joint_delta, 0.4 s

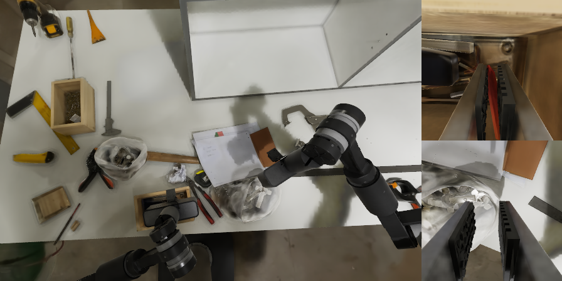R joints -41 67 50 -101 52 121 19, 464 -260 193, 0 0 -100, 51 -86 1, 17. L joints -96 -112 155 -98 16 118 -70, 376 40 74, 18 3 -98, 19 -98 1, 7. Camera 381 -52 870, 25 -3 -97, -1 -100 3

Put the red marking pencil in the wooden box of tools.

R500500500500500500500499 L499516497516487477492512
